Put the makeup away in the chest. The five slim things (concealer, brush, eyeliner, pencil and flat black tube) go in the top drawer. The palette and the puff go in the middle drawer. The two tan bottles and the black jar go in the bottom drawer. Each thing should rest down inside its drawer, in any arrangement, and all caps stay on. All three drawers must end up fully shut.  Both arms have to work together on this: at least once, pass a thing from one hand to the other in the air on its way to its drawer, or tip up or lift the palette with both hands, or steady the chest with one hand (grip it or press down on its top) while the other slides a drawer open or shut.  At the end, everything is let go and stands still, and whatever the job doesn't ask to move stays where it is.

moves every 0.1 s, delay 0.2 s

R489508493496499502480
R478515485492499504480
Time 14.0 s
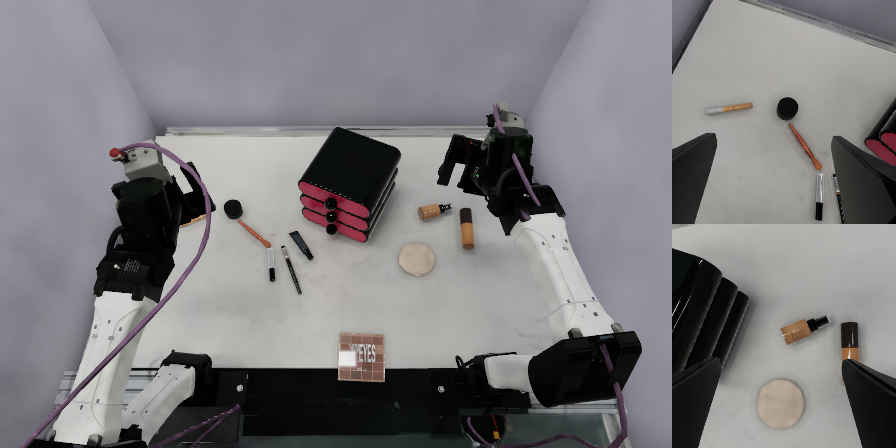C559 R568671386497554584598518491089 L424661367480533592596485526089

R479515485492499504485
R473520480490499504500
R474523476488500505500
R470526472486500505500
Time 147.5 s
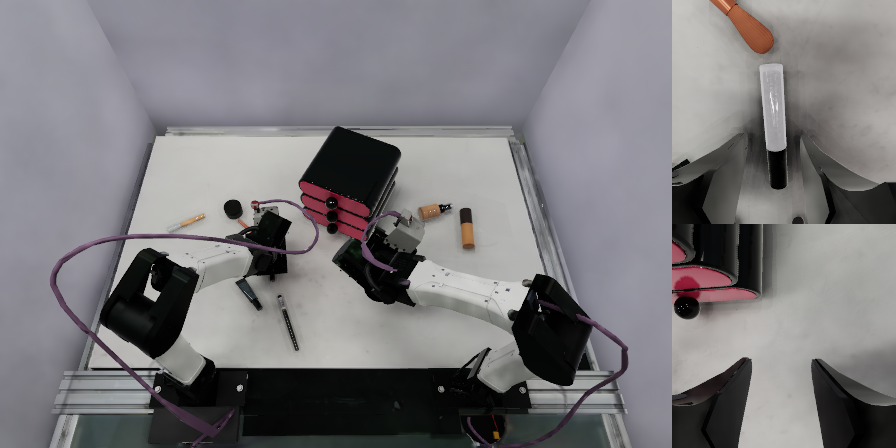C559 R525712357519559579587527459043 L458738362494587549599501510042

R502501499499499499517 L499500499499500500460
R502501499499499499517 L499500499499500500460
R502501499499499499512 L499501498499500501471
R501502499 L500500498499501501487
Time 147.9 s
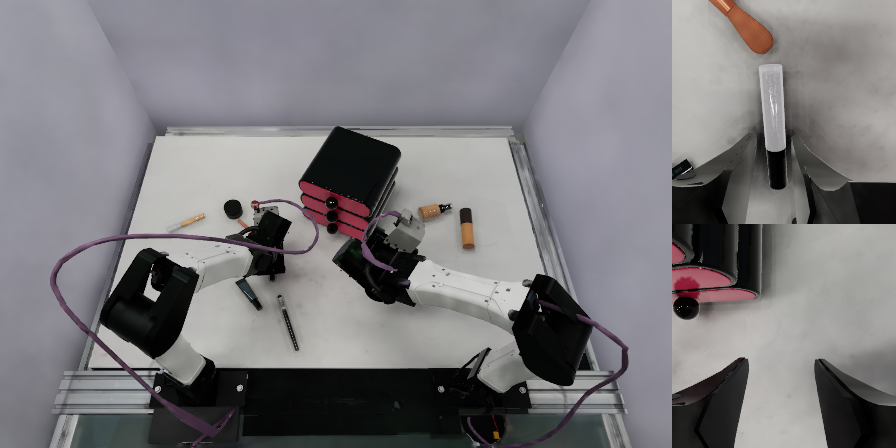C559 R526711357519559579587527458059 L458738362494587549599501510014

R501502499 L500500498499500501487
R501502499 L499500498499500501487
R493495503498499498500 L499488499
R485489508498499498500 L499476500
R477482512498499497500 L499464507498503501490
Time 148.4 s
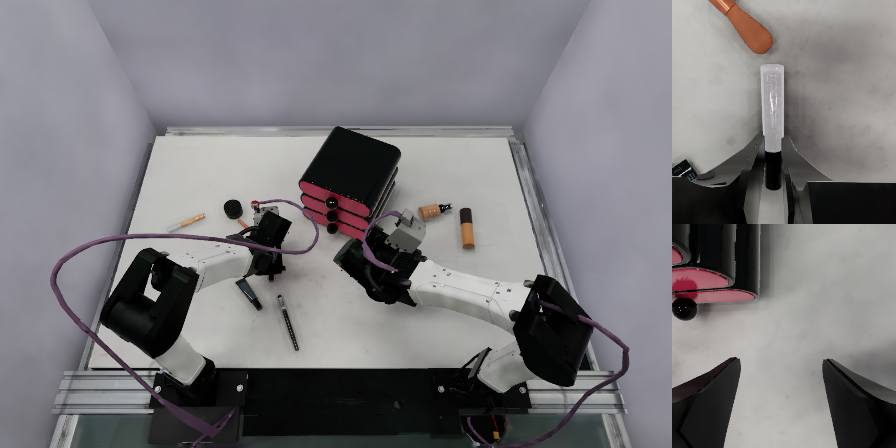C559 R526711357520559578587526458060 L458738362494587549599501510014

R471481515497499497500 L501452517499506500490
R476486512497499495500 L502449521501508499490
R478488511496500495500 L500453525499512499490
R478488510496499495500 L498459524497516500490
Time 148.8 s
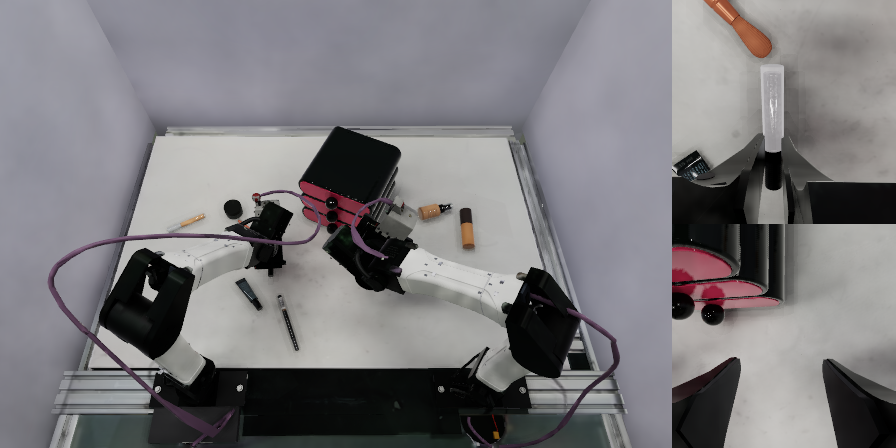C559 R518704362520559578587526458060 L459729367495587549600502508014

R478488509497499495500 L498464524496517500490
R477487509497499496500 L499468526495520500490
R476487509497499496500 L499472525494522501490
R477489507498499496500 L499475521495521500490
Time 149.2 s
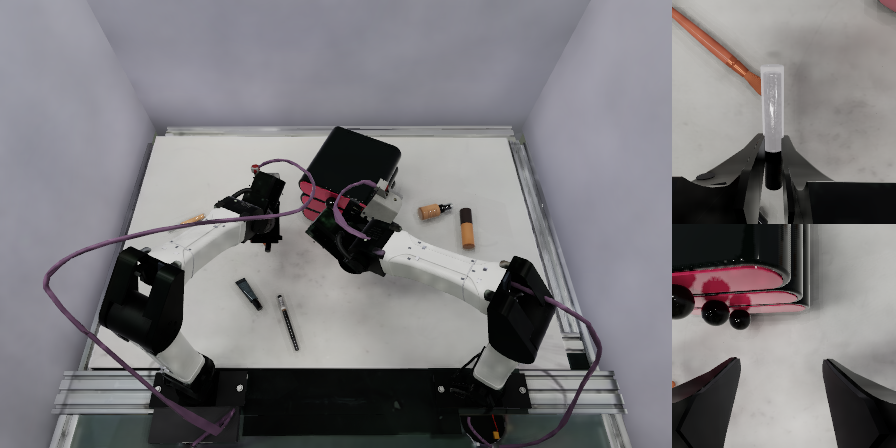C559 R513699366521560577587524458060 L459719376499587550600502499014

R476489507498499497500 L499471523497522499490
R476489506498499497500 L499469524498524499490
R477490506 L500471522498522498490
R475489507499499499500 L499471523500523498490
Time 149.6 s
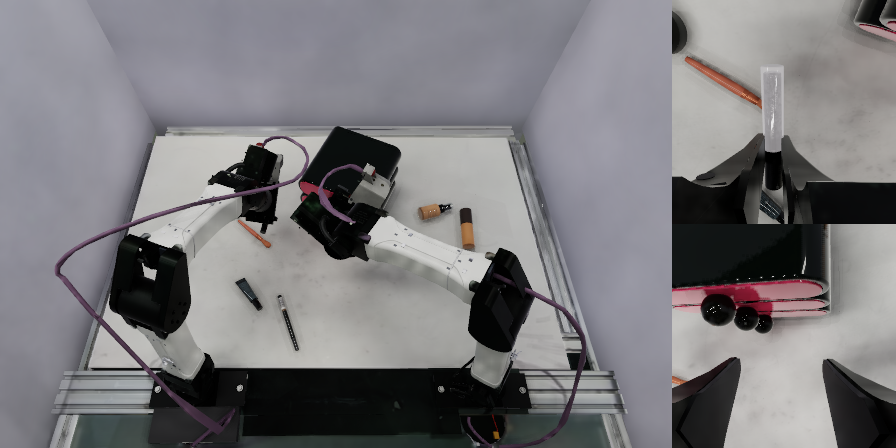C559 R505692371521560577587524457060 L457711387507588547598502481014

R476491507500499499500 L499473518500522498490
R474492507500499500500 L499474517500522498490
R481498503 L501479511500517497490
R488508503 L503486503500512497490
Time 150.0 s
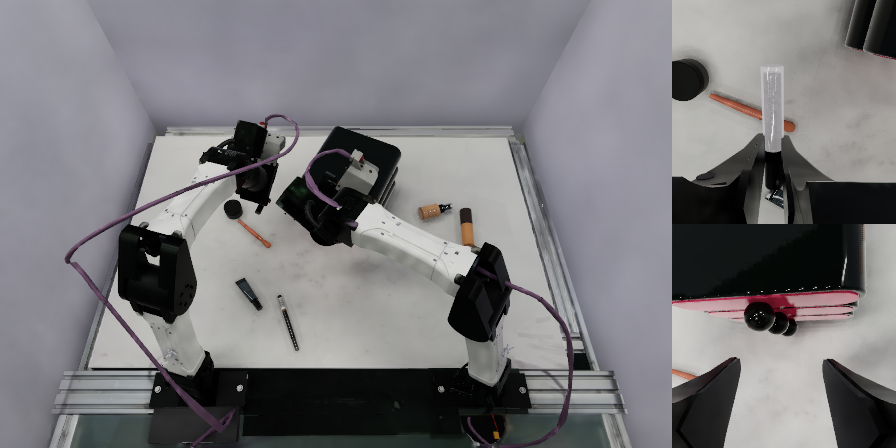C559 R499687375520559578587526457060 L456704395515587546594502466014

R492516504 L504492496499509498490
R492519506 L504493496499507498490
R492521508499499499500 L504492498500506497490
R492522509 L504492499500505497490
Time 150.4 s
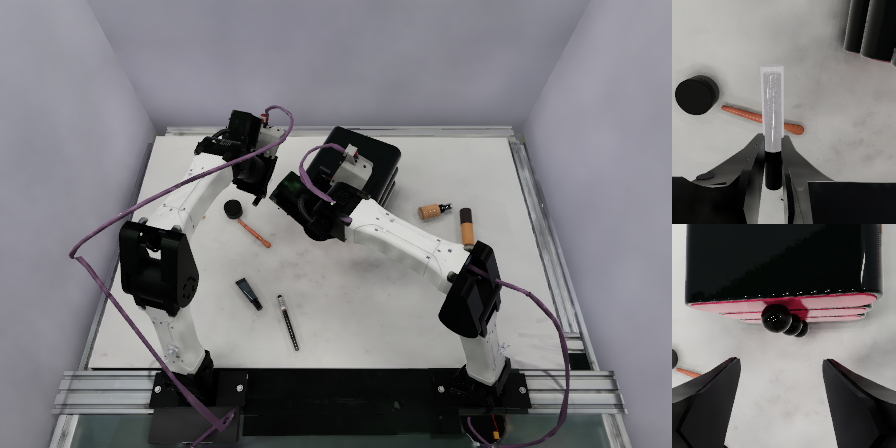C559 R498687375520559578587526457060 L456703395516588545592502462014

R492521509 L504491499500505497490
R493520510 L504491499501504497490
R493520509 L504491500501504497490
R493520508 L504491500501504497490
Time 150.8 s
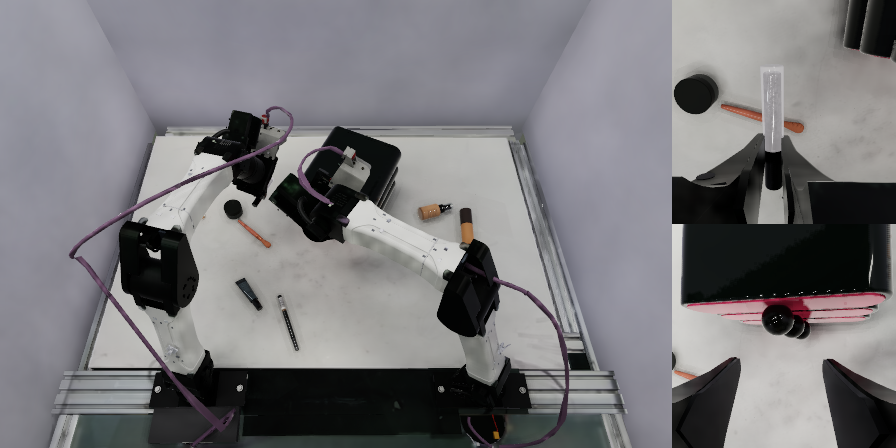C559 R498690377520559578586527457060 L456704394517588544592502461014

R492518506 L504491500501504497490
R492516504 L504491500501504497490
R492514503 L504491500501504497490
R493514502 L504491500501504497490
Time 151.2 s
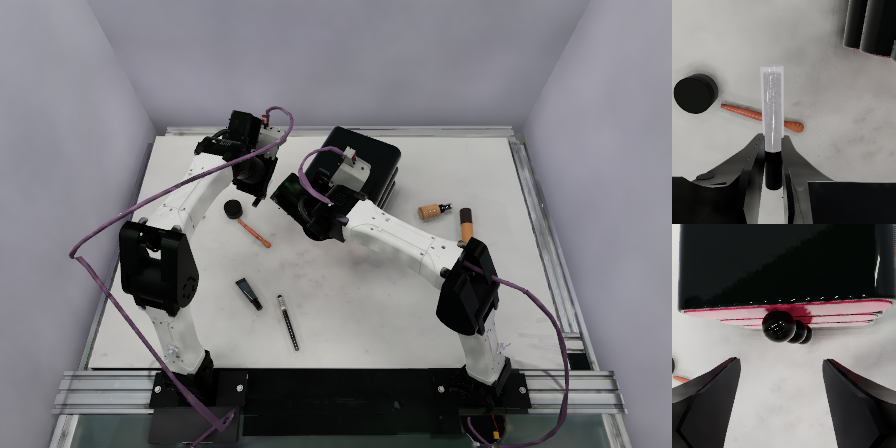C559 R498691378520559578586527457060 L456704394517588544592502461014

R493514502 L504491500501504497490
R493513502 L502491501501503498490
R494513502 L501493501
R494514502 L499495501
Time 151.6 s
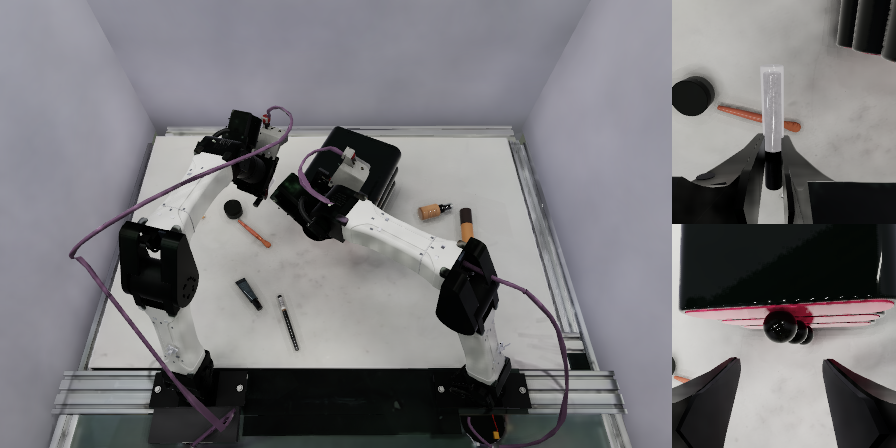C559 R498691378520559578586527457060 L457703394520588544591500458014

R494513502 L499496500
R494513502 L499497500
R494513502 L499496501
R494513502 L499497501
R494513502 L499496501
R494513502 L499496501
R494513502 L499496501
R494512502 L499496501
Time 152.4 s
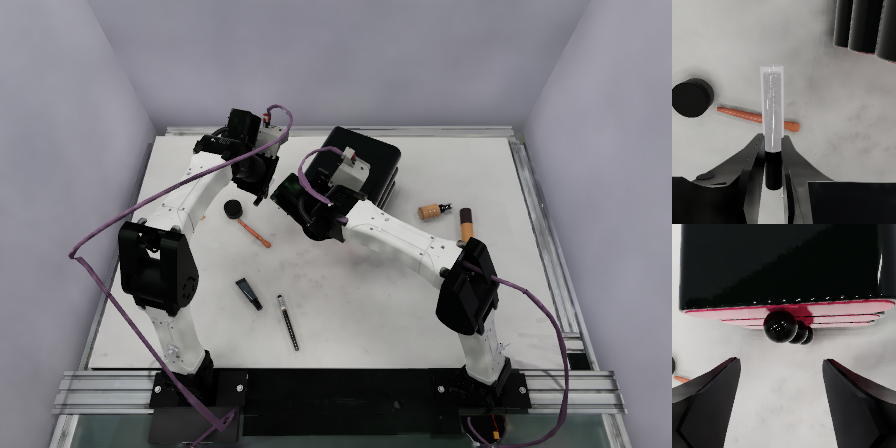C559 R497692379520559578587526458060 L457702394520588543591500458014

R495508501 L499496501
R497503500 L499497501
R497499499 L499497501
R497499499
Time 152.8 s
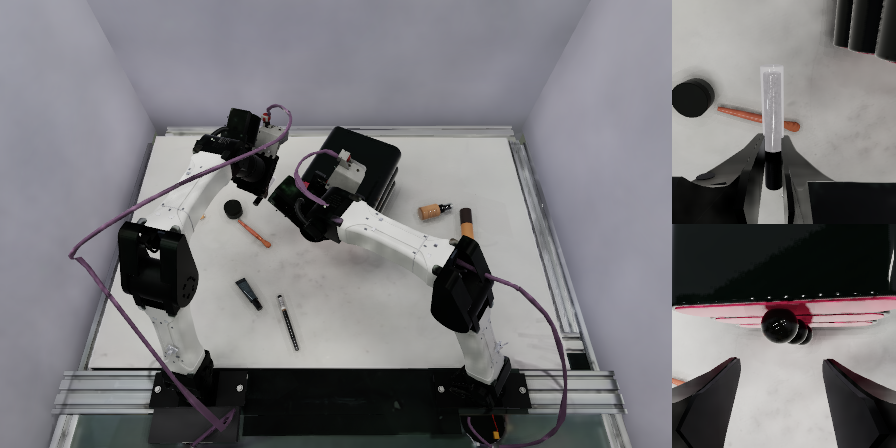C559 R497695379521559578587524458060 L457702394521588544591500458014

R498499499
R498499499
R498499499
R498499499
R498499499
R498506505500500502493
R499511510500500502493
R500515513500501501494
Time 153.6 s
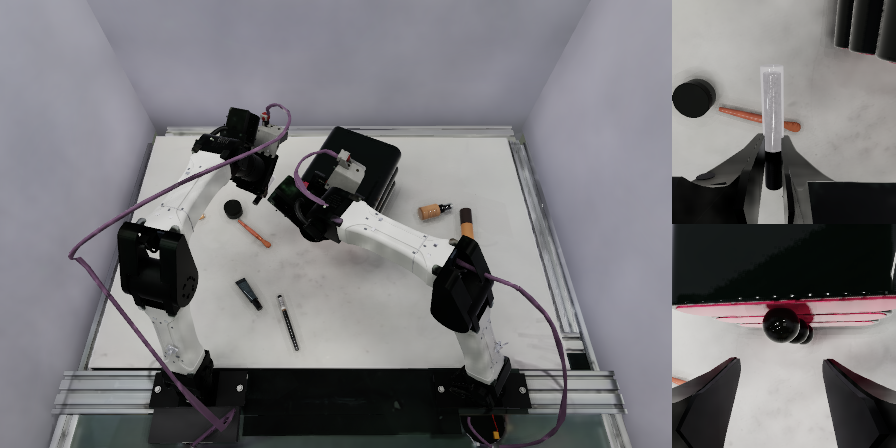C559 R496695380520559578587525458056 L457702395521588544591500458014

R500513510
R498512509
R498510508
R500509508
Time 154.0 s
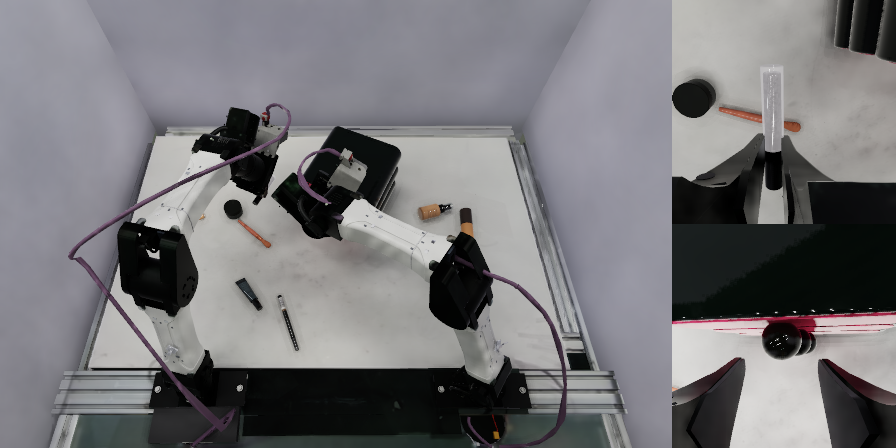C559 R497699383521559578587526457053 L457702395521588544591500458014

R501510509
R501510508
R500510507
R500510507
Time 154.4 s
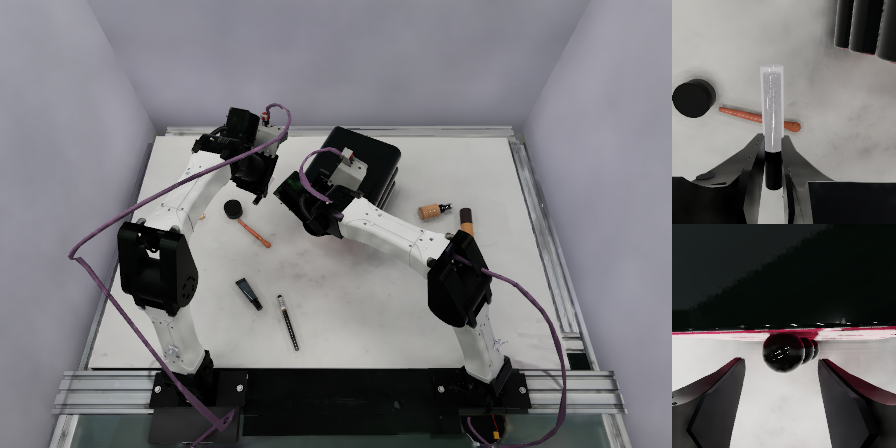C559 R497700386521559578586526457053 L457702395521588544591500458014

R500508505
R499506503
R498504501
R498504499
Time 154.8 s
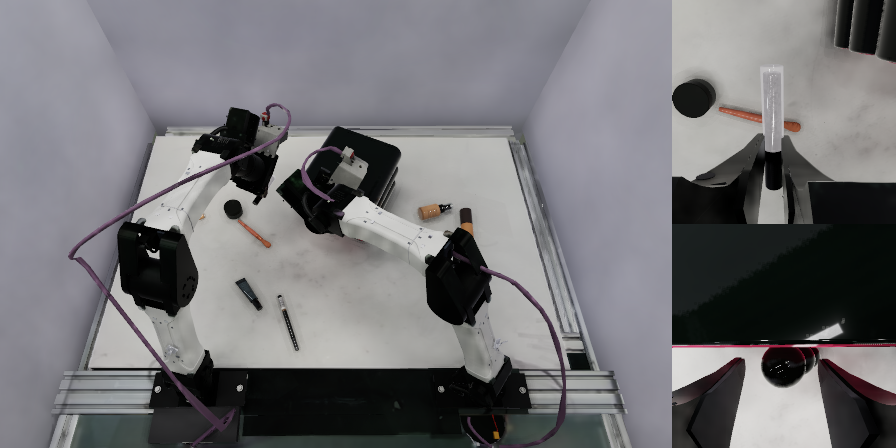C559 R498702387521559578586526457053 L457702395521588544591500458014

R498504499
R498504499
R498504499
R499504499
R498504499
R498504499
R498504499
R499504499
R499504499
R499503499
R499503499
R499503499
R499503499
R499503499
R499503499
R499503499
R499502499
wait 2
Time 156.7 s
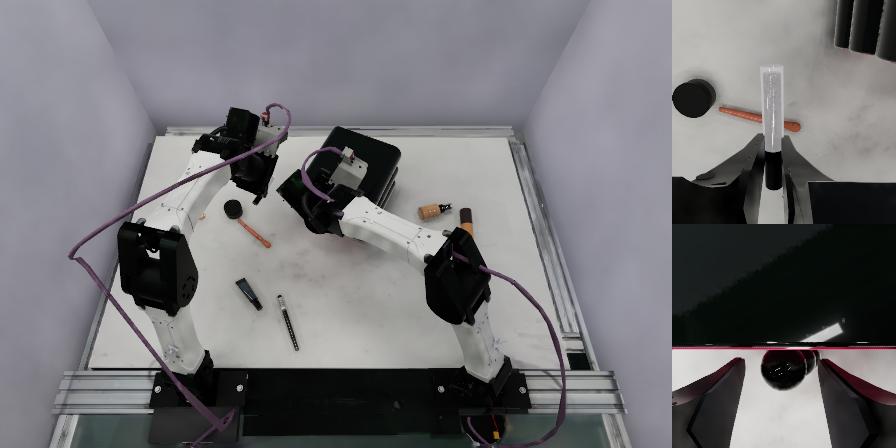C559 R498703387521560578587525457053 L457702395521588544591500458014

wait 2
R500500500500500500495
R500500500500500500495
R500500500500500500495
R500499500500500500495
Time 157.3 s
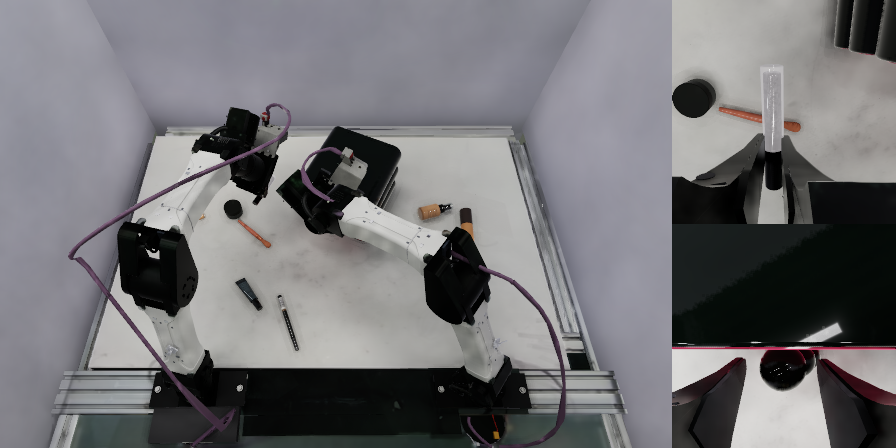C559 R498703387521560578587525457048 L457702395521587544591500458014

R500500500500500500495
R500500500500500500495
R500500500500500500495
R500500500500500500495
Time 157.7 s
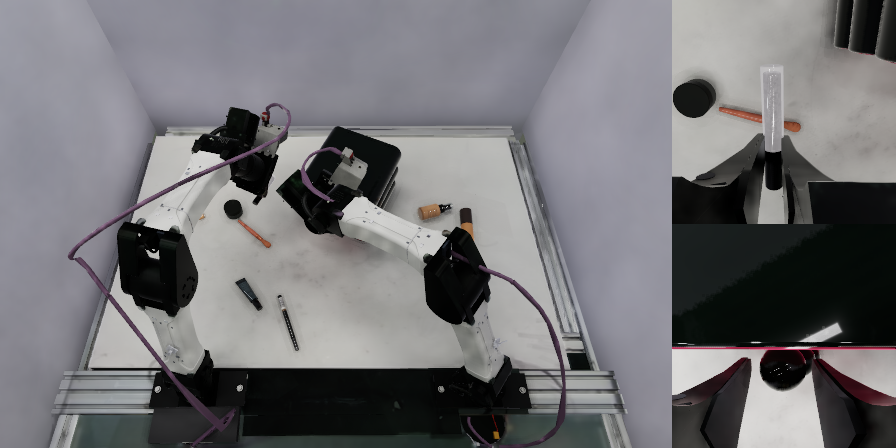C559 R498703387521560578587525457043 L457702395521587544591500458014

R500500500500500500495
R500499500500500500495
R500500500500500500495
R500500500500500500495
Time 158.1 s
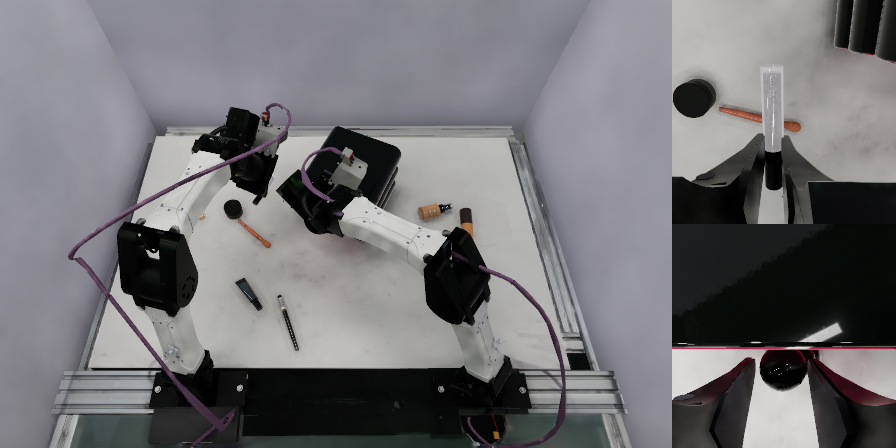C559 R498703387521560578587525457036 L457702395521587544591500458014

R500500500500500500495
R500500500500500500495
R500499500501500501495
R500499501501500501495
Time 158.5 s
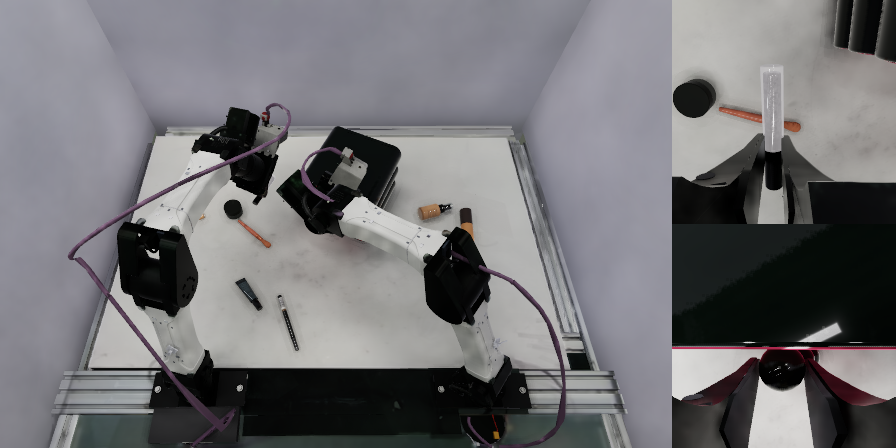C559 R498703387521560577587525457030 L457702395521587544591500458014

R499499500501500501495
R499499500501500501495
R494499490499499502508
R489500480497499502500
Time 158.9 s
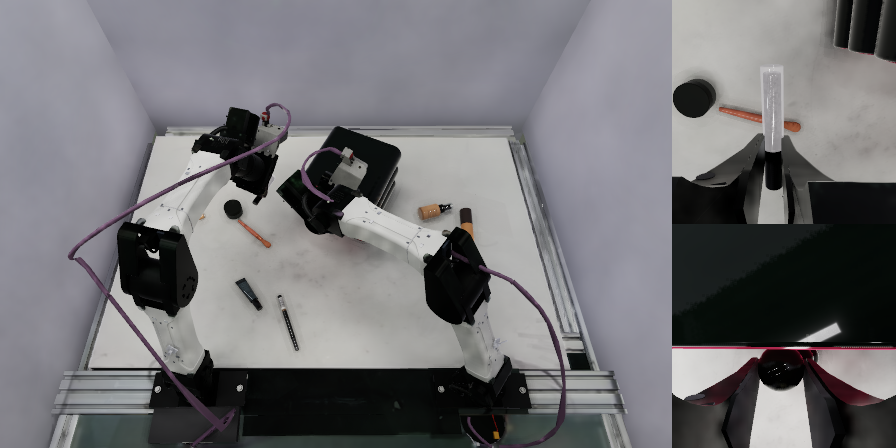C559 R498703387521560577587525457030 L457702395521587544591500458014

R483500467495499503500
R477500455493498504500
R480500459493498504500
R479500457492497505500
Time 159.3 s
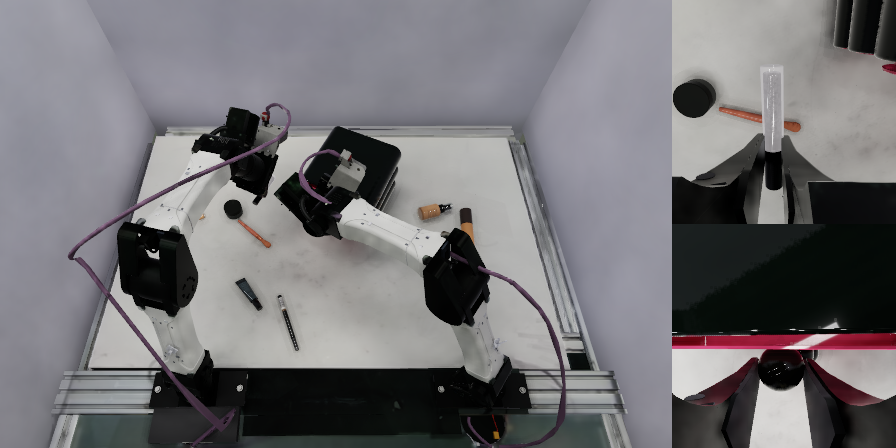C559 R496703383521560577587525457030 L457702395521587544591500458014

R478499456491498506500
R481499461492498506500
R479499458491498506500
R481499461492498506500
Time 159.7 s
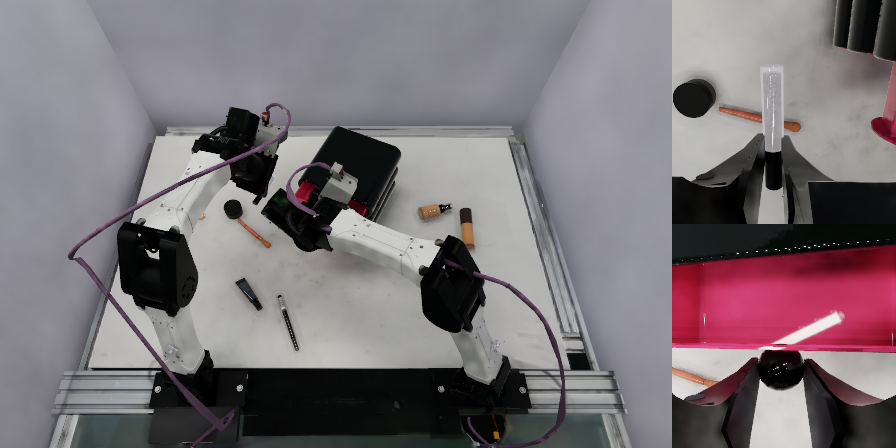C559 R491703373518564575587524458030 L457702395521587544591500458014

R481499462491498506500
R485499470493499505500
R487499473494499504500
R488499477495499504500
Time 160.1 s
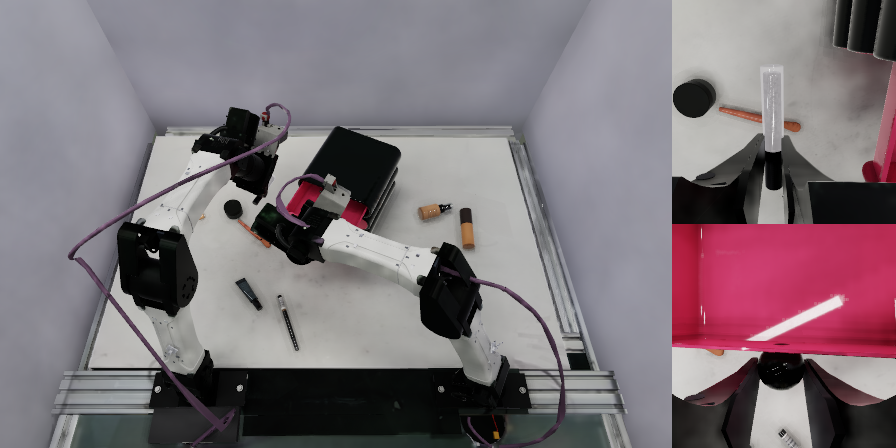C559 R486703364514569571587525458030 L457702395521587544591500458014

R489498478495499503500
R489498479495499503500
R490498480495500503500
R490498481496500503500
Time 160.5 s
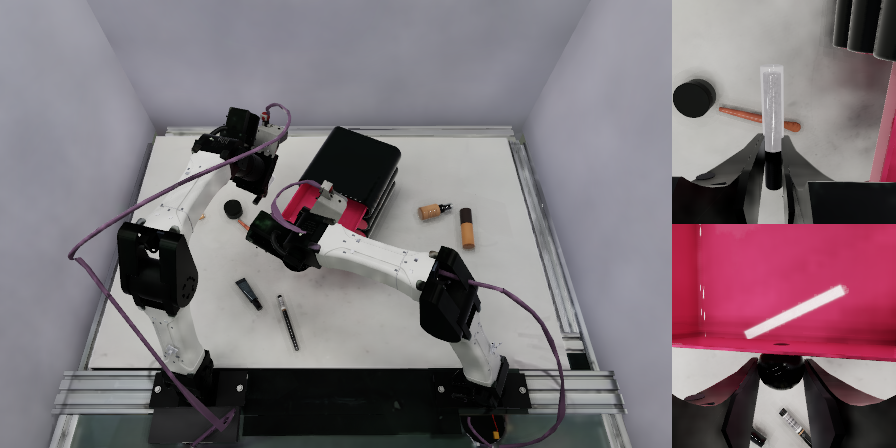C559 R484703361513570570587525458030 L457702395521587544591500458014

R490498482496500502500
R491498482496500502500
R492498484497500502500
R493498487497499502500
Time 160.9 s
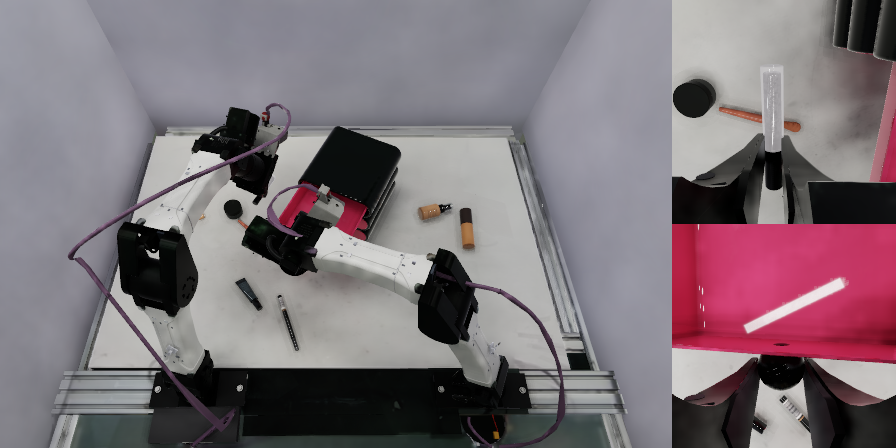C559 R483703358513572568587525458030 L457702395521587544591500458014

R495498489498499502500
R495498491498499502500
R495498491498499502500
R495498491498499502500
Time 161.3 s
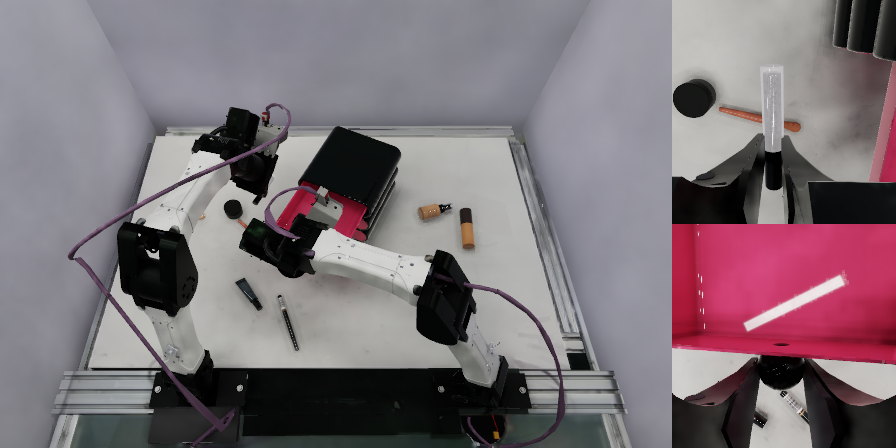C559 R482703357512572568587525458030 L457702395521587544591500458014

R495498491498499502500
R495498491498499502500
R495498491498500502500
R496498492
R497498495
R499498498
R500498500
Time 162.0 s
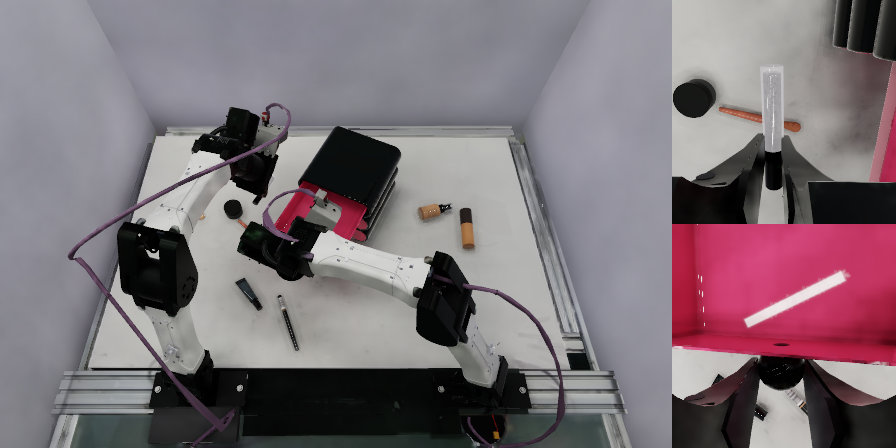C559 R481704355511573567587525458030 L457702395521587544591500458014

R500498500
hold
R500498500
hold
R500498500
hold
R500498501
R501498501
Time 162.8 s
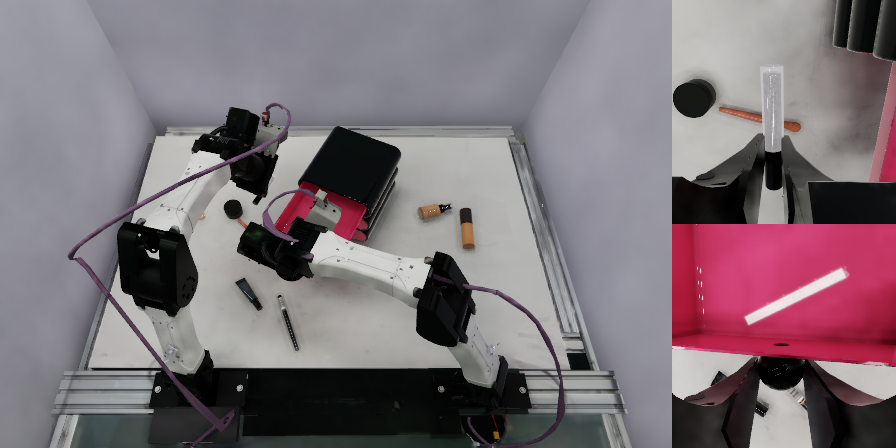C559 R481704354511574566587526458030 L457702395521587544591500458014

R501498502
R501498502
R501498502
R501498502
R501498502
R501498502501500499529
R501498502501500499529
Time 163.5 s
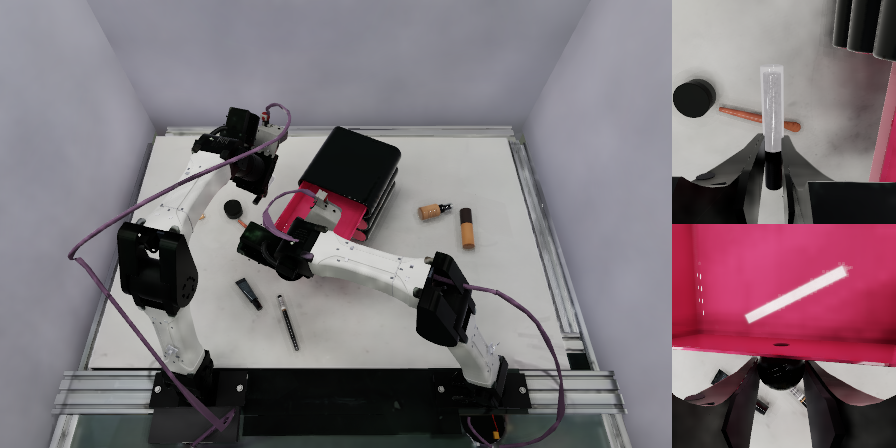C559 R481704354510574566587526457030 L457702395521587544591500458014

R501499502501500499521
R502501502
R503502502
R503502501
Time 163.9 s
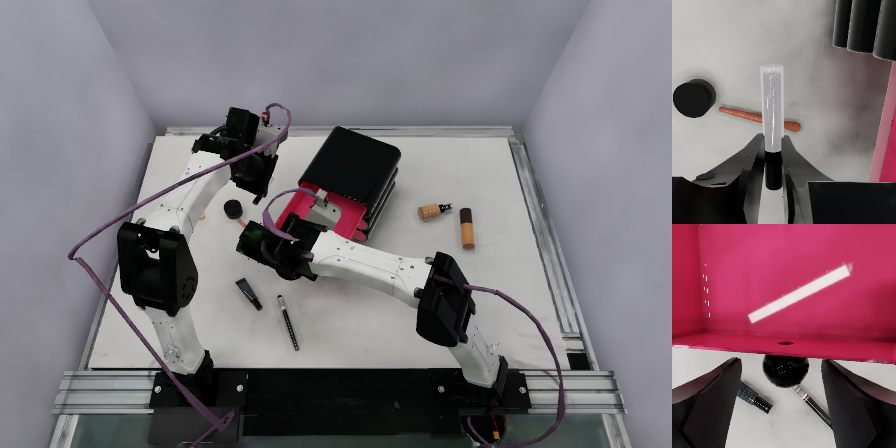C559 R480703354510574566586527457058 L457702395521587544591500458014

R503502502
R502492495
R500482488
R498472478500497497500
R499469471500495495500
R504478474499496493500
R506498476498491488500
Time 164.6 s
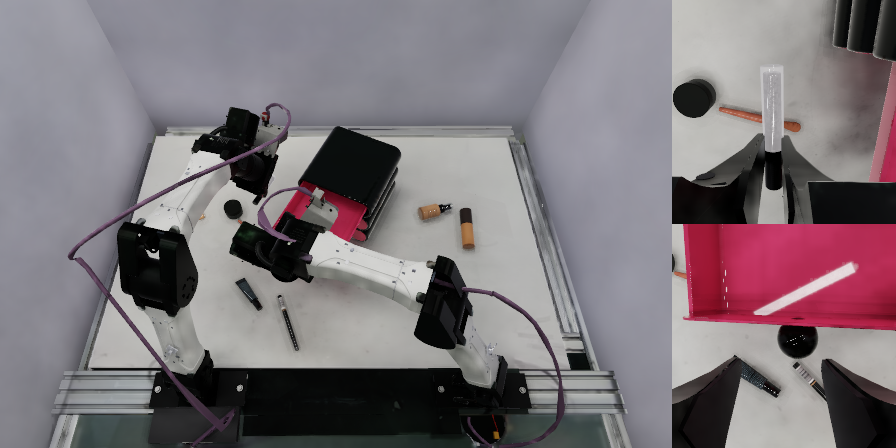C559 R476693347505574567587530460058 L457702395521587544591500458014

R506515479498486484500
R503528481498481482500
R500533481498477482500
R495532484499475486500 L508489498501499500490
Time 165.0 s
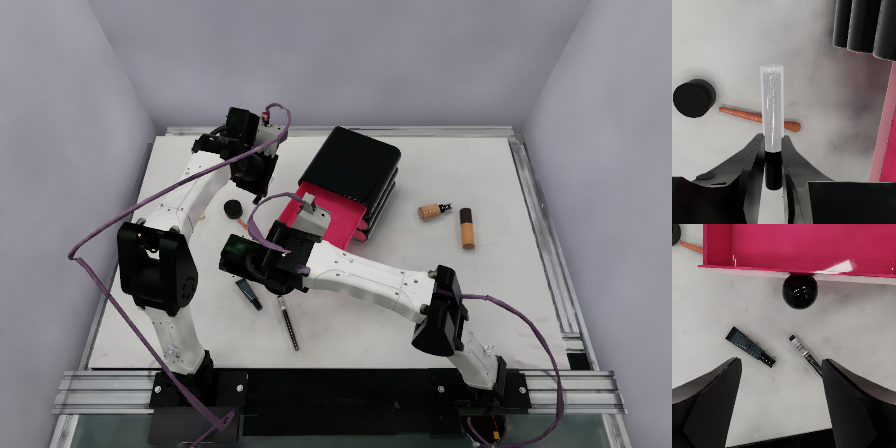C559 R476694341505575566592522468058 L457702395521587544591500458014

R491527487500474490500 L515478495502498500490
R490519490501474494500 L524468491503497499490
R489509491502475498500 L530463487504496499490
R489500493503478501500 L530466483503496500490
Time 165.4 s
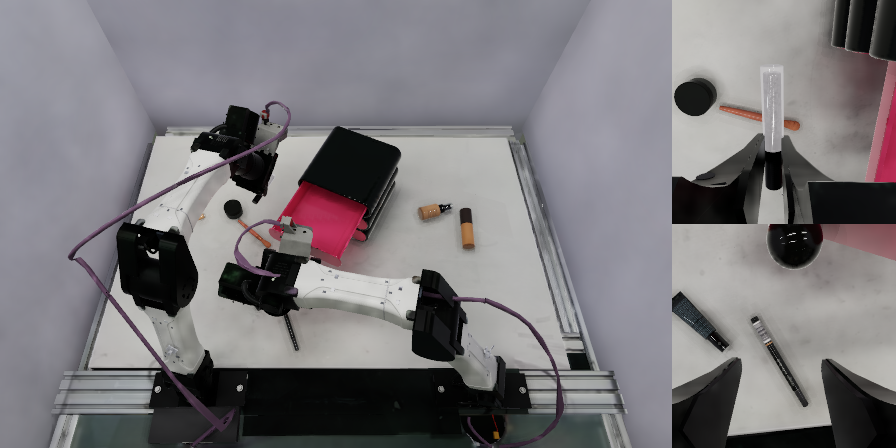C559 R475710334503578563600503492058 L460696394521586546591500458014

R488499494504479502500 L531475479501496501490
R488502493504479501500 L530483476499495501490
R490505493504480500500 L530490475497496502490
R491508492504480500500 L532495471496497502490
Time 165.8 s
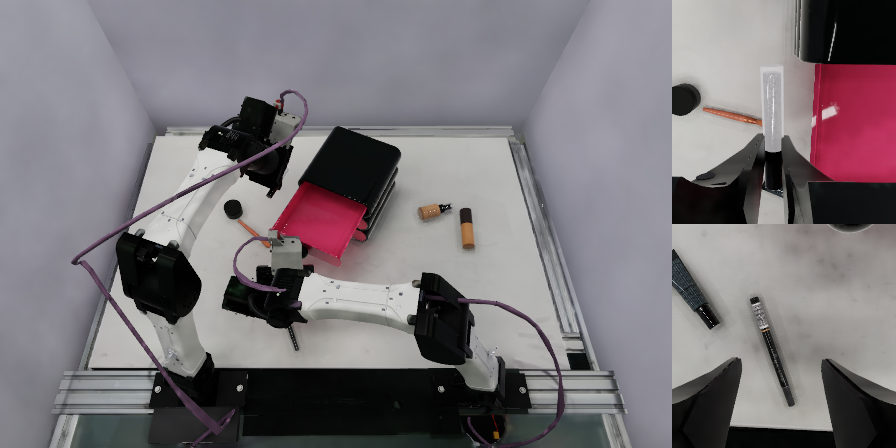C559 R473715330493578563599500510058 L471688388523585548590500457014

R491508493504481501500 L530497472497498502490
R492507494505482502500 L527501473497498502490
R491500497505485503500 L519501479498497502490
R491500500504489504500 L512506487499497502490
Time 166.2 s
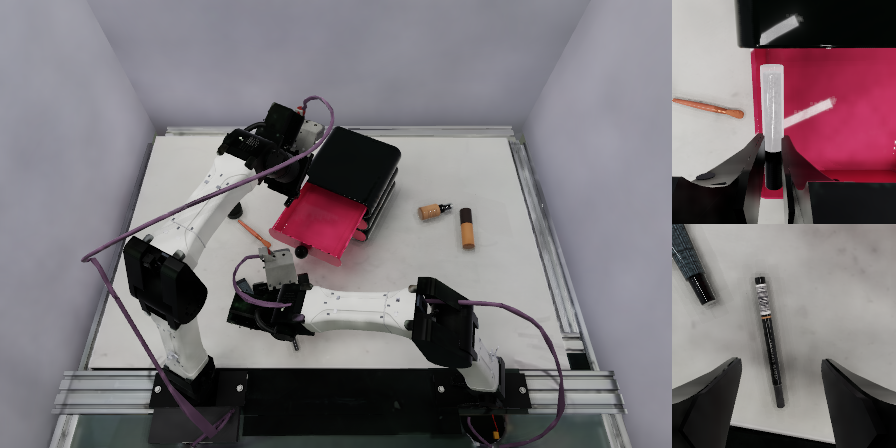C559 R473722327487578561596496526058 L482686380524587544589499454014

R492500502504492505500 L507511493500496502490
R494503503504494505500 L506515496500497502490
R497504503503495504500 L505518497500497502490
R496501503503496504500 L505517500500497502490
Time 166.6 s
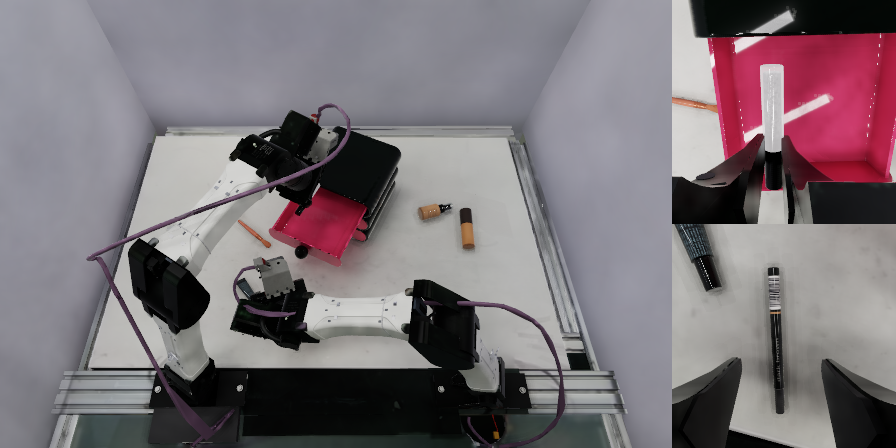C559 R472726326483577561595496532058 L484687377523587543589499454014

R495499503503497504500 L507515500
R496500503503497504500 L508514501
R498502502503497503500 L507516501
R499504502503497502500 L506516500
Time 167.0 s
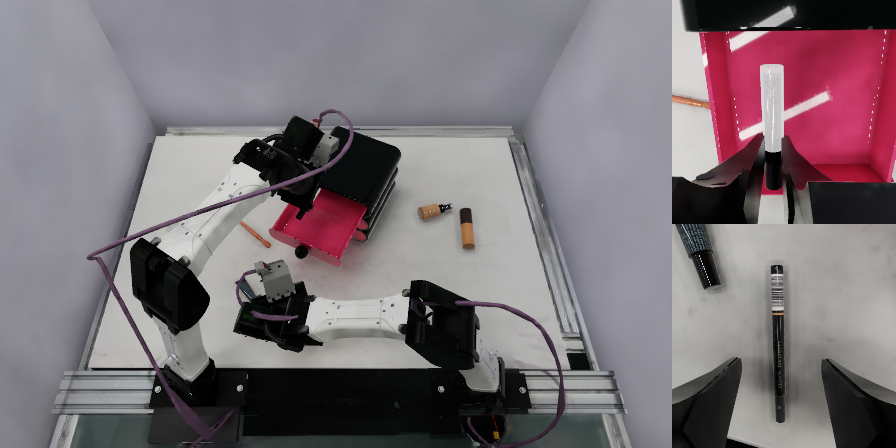C559 R471728326480577561594498533058 L485689377523587543589499455014

R499502502503497501500 L505515501501498501490
R499500503503497502500 L504513501
R500499503502497501500 L503510501
R501499503502498500500 L503508501
